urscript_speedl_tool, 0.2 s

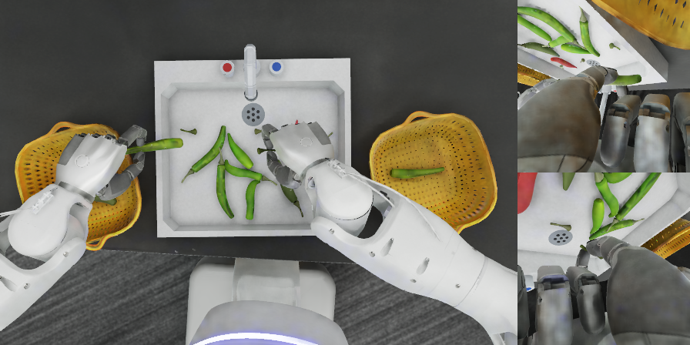R 11 756 29, -34 94 -1, 0 -1 -100, 2, tips -40 -89 189, -40 -96 188, -24 -75 101, -4 -76 95, 16 -83 86. L -218 728 31, 32 92 23, -4 -23 97, 7, tips -40 85 193, -40 99 192, -21 73 101, -1 75 98, 17 80 87. Camera 856, -1 100 -2, 100 1 0

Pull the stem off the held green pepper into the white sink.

speedl(in_tool([0.000, 0.000, 0.000, 0.00, 0.00, 0.00]), a=5) # right
rq_move(250) # right
set_thumb([0.000, 0.000, 0.000]) # right
set_index([0.000, 0.000, 0.000]) # right
set_middle([0.000, 0.000, 0.000]) # right
set_ring([0.000, 0.000, 0.000]) # right
set_little([0.000, 0.000, 0.000]) # right
speedl(in_tool([0.232, 0.013, -0.100, -0.07, 0.40, 0.06]), a=5) # left
rq_move(235) # left
set_thumb([0.000, 0.000, 0.000]) # left
set_index([0.000, 0.000, 0.000]) # left
set_middle([0.000, 0.000, 0.000]) # left
set_ring([0.000, 0.000, 0.000]) # left
set_little([0.000, 0.000, 0.000]) # left
